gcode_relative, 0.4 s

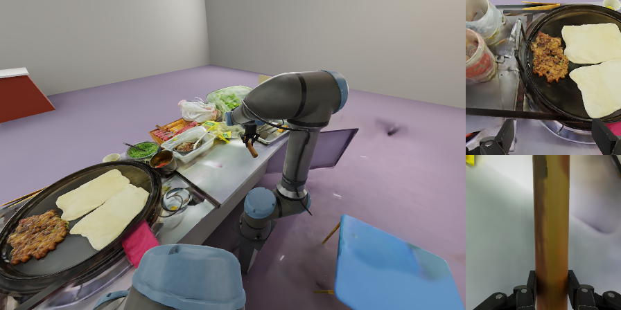R 323 -706 103, 0 0 -100, -56 -83 0, 36. L 377 360 430, 50 -1 -87, -2 -100 -1, 88. Camera -120 0 728, 49 -58 -66, -77 -64 0

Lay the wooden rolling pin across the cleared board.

T1 G91 G1 X11.7 Y50.9 Z-4.2 A-0.5 B-0.2 C-14.0 S0.0
